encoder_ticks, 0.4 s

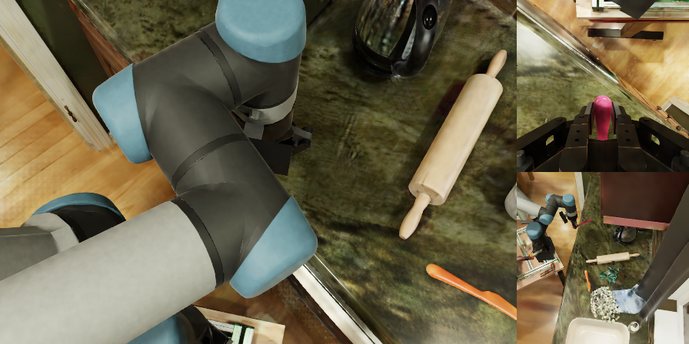R joints -200 -120 136 -106 -90 135, 294 36 184, 0 0 -100, -43 91 0, 20. Camera 82 -119 798, 28 21 -94, 60 -80 0
-223,686,3592,846,1023,3587,20

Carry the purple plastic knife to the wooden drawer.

-75,588,3585,951,1023,3435,0
